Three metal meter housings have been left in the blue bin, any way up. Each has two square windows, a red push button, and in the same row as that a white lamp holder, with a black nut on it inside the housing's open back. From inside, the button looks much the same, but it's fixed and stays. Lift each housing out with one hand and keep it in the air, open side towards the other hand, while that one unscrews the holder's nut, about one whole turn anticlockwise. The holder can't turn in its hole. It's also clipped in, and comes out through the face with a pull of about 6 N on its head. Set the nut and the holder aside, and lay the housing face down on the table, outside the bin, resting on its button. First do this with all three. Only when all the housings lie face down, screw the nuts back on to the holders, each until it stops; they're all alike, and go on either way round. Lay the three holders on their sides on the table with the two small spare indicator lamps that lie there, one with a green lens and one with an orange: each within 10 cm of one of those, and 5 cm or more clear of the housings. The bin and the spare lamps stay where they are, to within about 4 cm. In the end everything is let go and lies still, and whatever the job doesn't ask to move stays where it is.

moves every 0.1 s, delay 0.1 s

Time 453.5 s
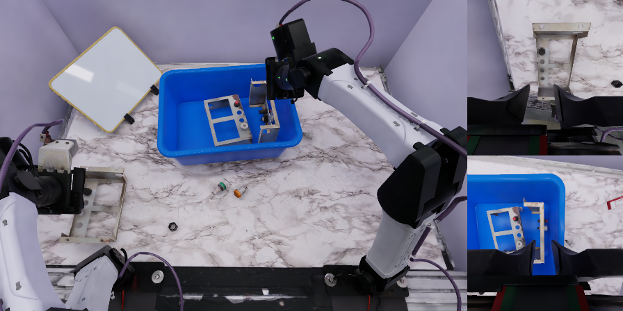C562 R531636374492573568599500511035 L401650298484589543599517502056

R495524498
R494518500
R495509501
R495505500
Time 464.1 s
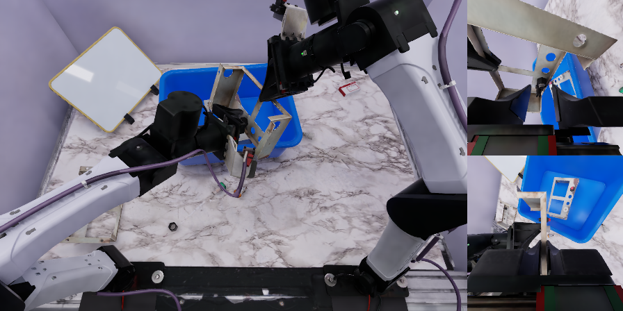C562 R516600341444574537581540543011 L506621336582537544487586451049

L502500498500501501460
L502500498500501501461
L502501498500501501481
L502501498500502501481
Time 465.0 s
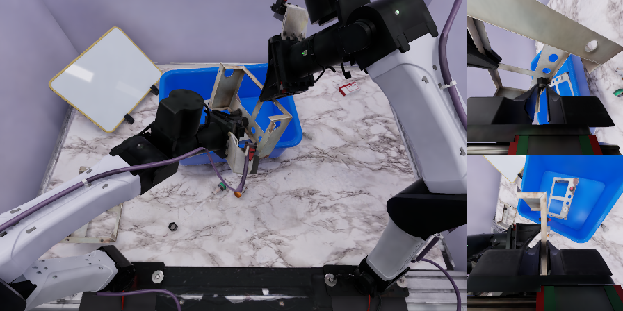C562 R516600341444574537581540543011 L507621336581537544496580440020

L500498498449478469490
R498499500 L500497498447477468490
R498499500 L500497498447478467490
R498500500 L500497498447478467490
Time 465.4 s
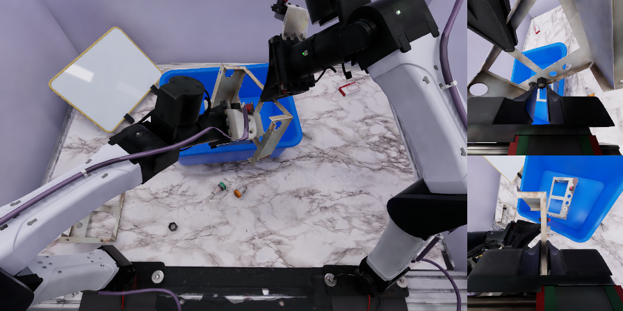C562 R516600342444574537581539543011 L507620337580537546530541414020

L500497498447478467490
L500497498446478467490
R499501498 L499497498446478467490
R499501498 L499498498446478467490
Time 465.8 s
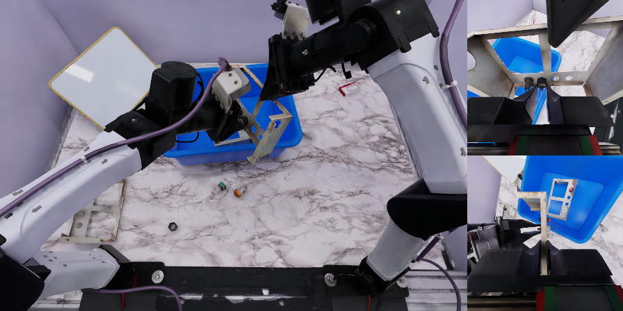C562 R516600342444574538581539543011 L506620338580538547555487418020

R499501498 L499498498447477468490
R499501498 L499498498447477468490
R499501498 L498499499447477468490
R499501498 L498499499447477467490
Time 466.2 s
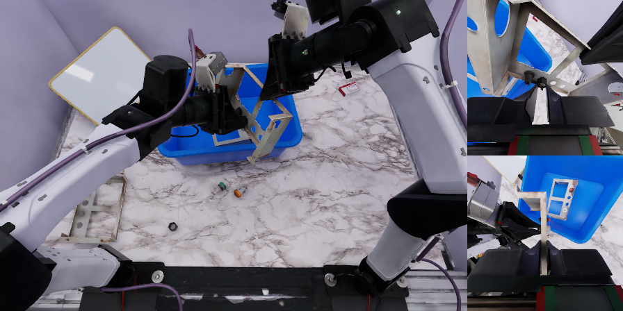C562 R516599342444574538581539544011 L505620339579540547561437452020

R499502498 L498501499447477467490
R500504498 L498503498448477467490
R500504498 L498505498449478468490
R500504498 L497506498451478468490
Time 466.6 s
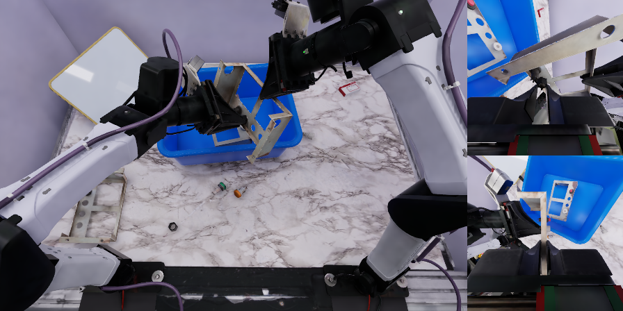C562 R516599342444573538581539544011 L504621339578541546545411503020

R499504498 L497506498457481472490
R499503498 L496507498463483476490
R498502499 L495505498471486482490
R497502499 L494505498477488486490
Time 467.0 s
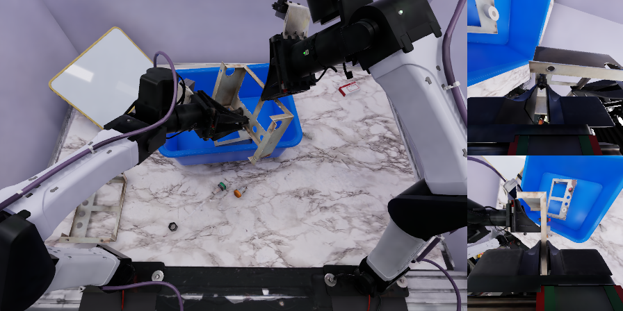C562 R517600342445574538582538543011 L505622339580541544521413544020

R497501499 L493504499485492492490
R497501499 L493505499491494495490
R497501499 L493504499496496498490
R497501499 L494504498498497499490
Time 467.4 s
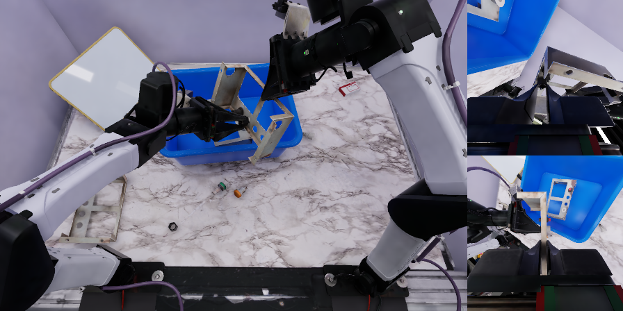C562 R517599342445574538582538543011 L505622338580541543513417555020

R497501499 L494505498
R497502499 L493505499
R497501499 L494504499
R498502500 L495505500
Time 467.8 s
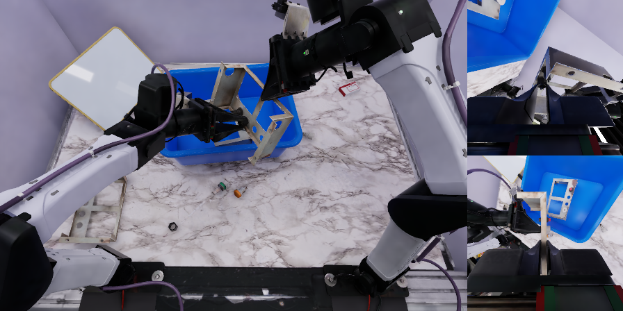C562 R516599341444574537581539544011 L504622338580540544511417555020

R499502501 L496505501
R500502501 L497505501
R500502501 L498505501
R500502501 L499505500
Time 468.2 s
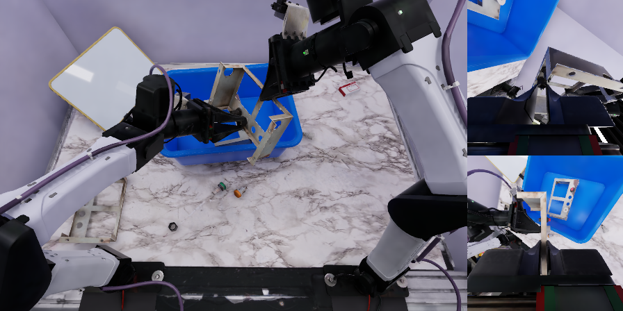C562 R516599341443574537580540544011 L504622338580540544511417555020

L499504500
L499504500
L499503500
L500503500
L500503500
L500503500
L500503500
L500503500
L500502500
L500502500
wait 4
L500501500499500500523
L500501500499500500523
L500501500499500500521
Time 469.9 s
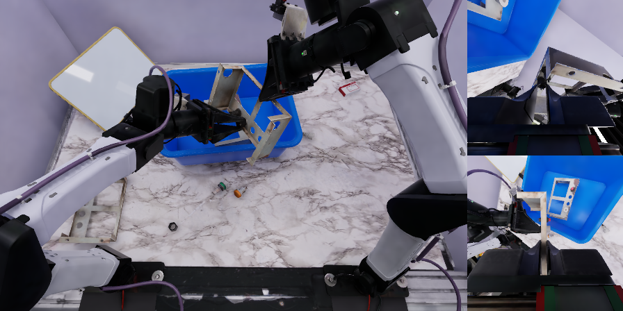C562 R515600341444574536581540544011 L503623338578542545511418556040

R502499501 L502498499
R503499502 L503496498501502498500
R502499503 L503496498501502498500
R502499502 L502495498502502498500
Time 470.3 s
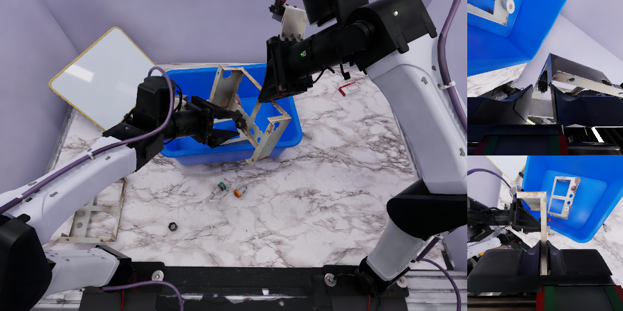C562 R515600341444574536581540543011 L503624338578543545512419557042

R502499502 L496492494502502498500
R502499502 L489489491501502498500
R502499502 L489490492514507505500
R502499502 L492489492526513513500
R502499502 L497490492541520522500
